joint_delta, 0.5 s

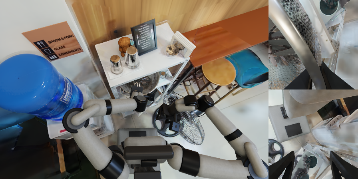R joints -97 98 -82 -137 36 -51 -88, 145 -103 -62, -33 45 -83, 29 89 36, 55. L joints -114 39 -91 -130 49 66 -26, 330 39 -155, 39 10 -91, -91 18 -37, 11. Camera 36 56 680, 36 -2 -93, -3 -100 1

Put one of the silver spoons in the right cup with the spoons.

R500500500500500500500502 L475504474510379383405489
